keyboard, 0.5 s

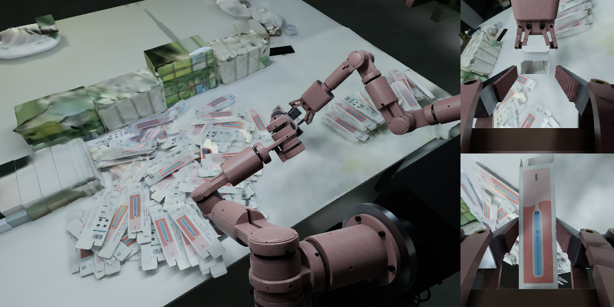R 247 833 865, -52 86 -1, 64 38 -66, 48. L 216 749 779, 29 64 71, 65 41 -64, 62. Camera 962, 0 77 64, 100 0 0

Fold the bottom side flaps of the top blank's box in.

R> x11 L> a1 f10 w10 k3 q2 j3 x18
